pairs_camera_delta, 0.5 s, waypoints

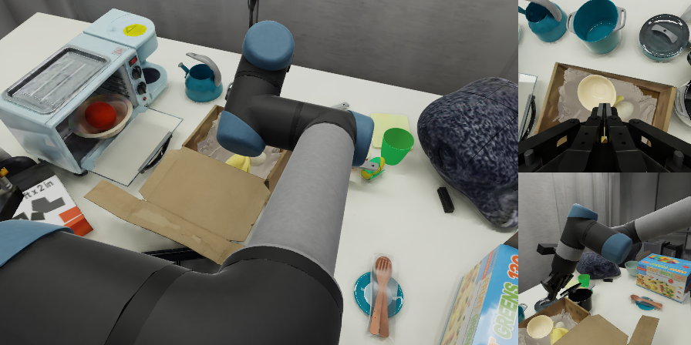R -15 -129 825, -10 21 97, 96 29 4, 1. Camera 777, 0 -61 -79

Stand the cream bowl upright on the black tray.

position x=+18 y=+24 z=+75 rotation rx=+4.1 ry=-8.0 rz=-3.6 grip=+23
